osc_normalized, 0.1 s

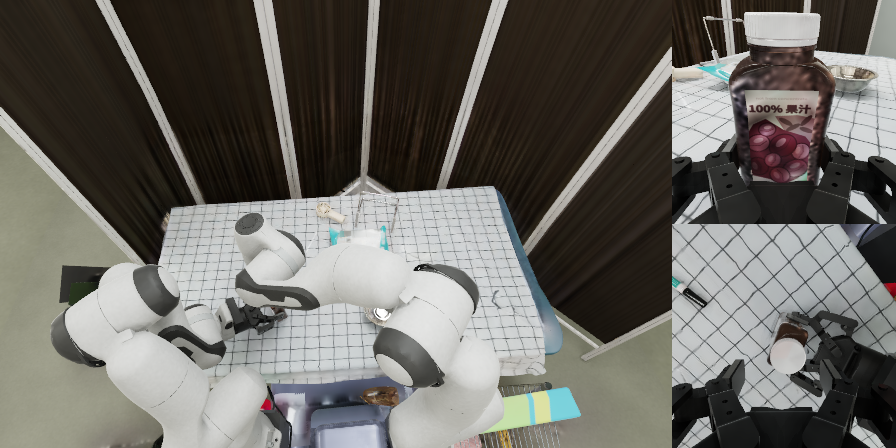R 376 177 217, -1 1 -100, -76 65 1, 65. L 374 188 65, 45 -85 -26, -88 -47 1, 61. Camera -112 -28 1234, 57 0 -82, -2 -100 -2

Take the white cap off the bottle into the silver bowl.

[0.000, 0.018, 0.003, -0.001, -0.009, 0.013, -0.52, 0.000, 0.000, 0.000, 0.000, 0.000, 0.000, 0.51]
